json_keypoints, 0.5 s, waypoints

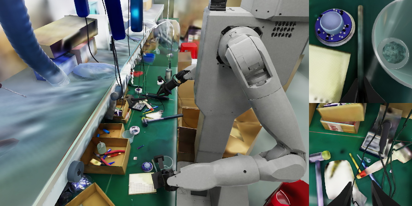R 362 -223 150, 74 11 -66, 15 -99 1, 26. L 283 336 14, 27 -55 -79, -90 -44 0, 7. Camera 228 883 840, 12 -82 -56, -99 -15 0
{"right": {"points": [272.8, -236.3, 229.3, 358.7, -200.8, 149.9, 365.5, -246.1, 150.3]}, "left": {"points": [250.8, 402.2, 109.2, 271.2, 330.3, 14.3, 295.4, 342.2, 14.4]}}

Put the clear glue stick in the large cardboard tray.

{"right": {"points": [272.9, -236.3, 229.1, 358.7, -200.7, 149.8, 365.6, -246.5, 150.2]}, "left": {"points": [298.2, 401.3, 171.7, 321.1, 329.6, 77.6, 339.3, 337.9, 77.9]}}
